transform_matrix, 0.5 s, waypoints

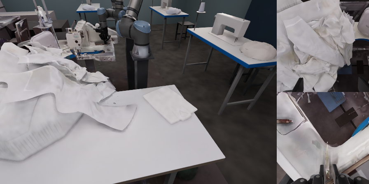R 267 -222 69, 0 -1 -100, 82 -57 0, 18. L 376 361 557, 47 -2 -88, -1 -100 2, 88. Camera 251 1348 616, -17 -77 -62, -98 21 0
right matrix: 0.574 0.819 0.000 0.267 0.819 -0.574 -0.005 -0.222 -0.004 0.003 -1.000 0.069; gripper: 0.018
left matrix: 0.882 -0.013 0.471 0.376 -0.002 -1.000 -0.025 0.361 0.471 0.021 -0.882 0.557; gripper: 0.088

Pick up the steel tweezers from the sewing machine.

right matrix: 0.575 0.818 0.000 0.267 0.818 -0.575 -0.005 -0.222 -0.005 0.003 -1.000 0.054
